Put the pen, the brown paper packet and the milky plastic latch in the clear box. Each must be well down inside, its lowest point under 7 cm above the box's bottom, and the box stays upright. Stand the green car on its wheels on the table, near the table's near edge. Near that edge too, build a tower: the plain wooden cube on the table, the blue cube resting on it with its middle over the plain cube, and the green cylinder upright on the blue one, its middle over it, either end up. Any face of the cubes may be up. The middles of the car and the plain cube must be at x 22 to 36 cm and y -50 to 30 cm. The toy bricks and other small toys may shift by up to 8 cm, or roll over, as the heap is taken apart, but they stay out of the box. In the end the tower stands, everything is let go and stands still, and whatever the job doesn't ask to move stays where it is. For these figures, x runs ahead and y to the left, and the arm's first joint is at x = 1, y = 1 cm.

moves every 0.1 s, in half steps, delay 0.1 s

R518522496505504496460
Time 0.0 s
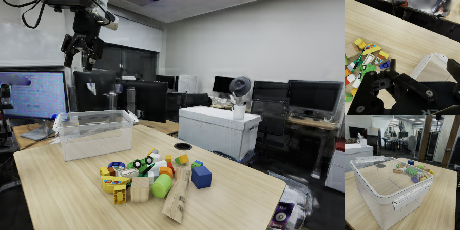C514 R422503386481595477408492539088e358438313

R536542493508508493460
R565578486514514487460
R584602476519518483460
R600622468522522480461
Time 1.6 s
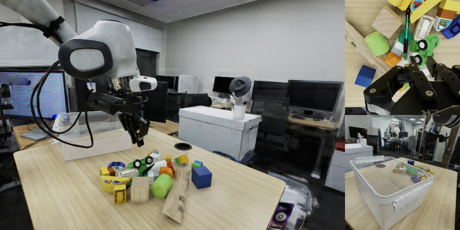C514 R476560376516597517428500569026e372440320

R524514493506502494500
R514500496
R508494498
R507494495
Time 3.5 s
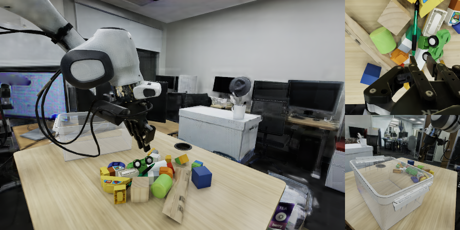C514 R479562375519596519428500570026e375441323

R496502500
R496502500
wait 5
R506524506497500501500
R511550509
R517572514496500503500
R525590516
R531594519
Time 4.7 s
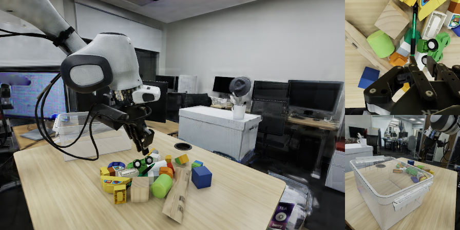C514 R478567376517597519429499570026e377442325

R535590519
R537576520
R538564519
R535552515
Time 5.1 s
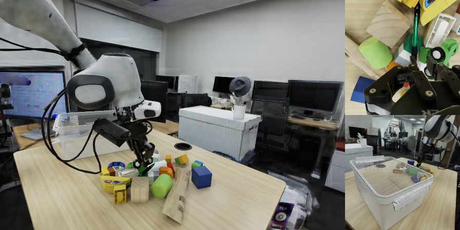C514 R479579377517597518429499570026e383446332

R533544514
R529532509
R527522508
R526516507
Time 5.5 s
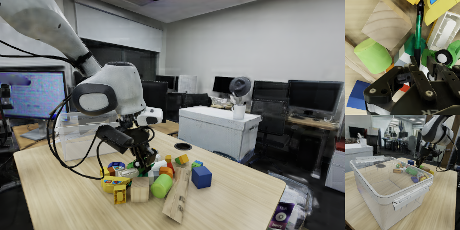C514 R480582378517597518429500570026e385447334

R523512508
R521512507
R521514507
R519514506
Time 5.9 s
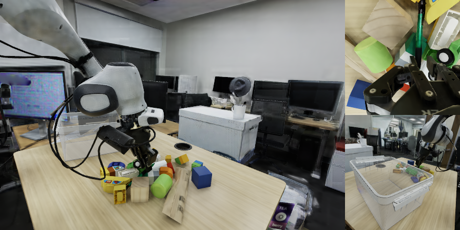C514 R482582378517597518428500570026e387448335

R514512503
R508508502
R504502502
hold
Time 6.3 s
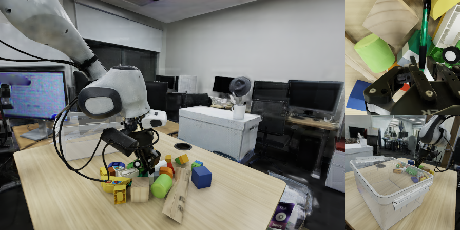C514 R484584379517597517428500570026e388449336

R497496501
R496496500
R496496500
R494496499
R494496499
R494496499
R494496499
R494496499
R494496499
R494496499
R494496499
R495498497
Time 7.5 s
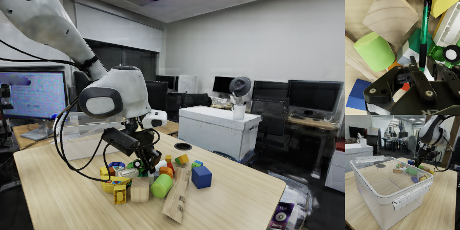C514 R484584379518597518428500570026e388449336

R495500497
hold
hold
hold
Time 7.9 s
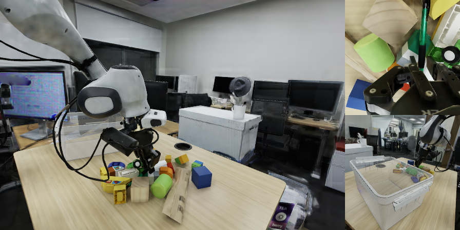C514 R483583379517597518428500570026e388449336

hold
hold
R502500501499498502474
R502500501499498502474
R502498501499498502478
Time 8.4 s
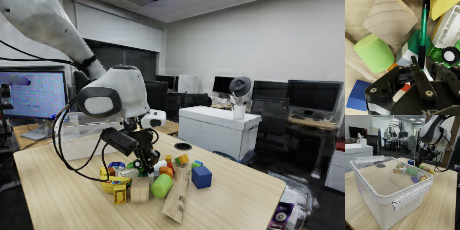C514 R483583379517597518428500570012e388449336

R502498501499498502487
R502498501499500502488
R502498501499500502488
R502470501
R502442501
R498394504499504506490
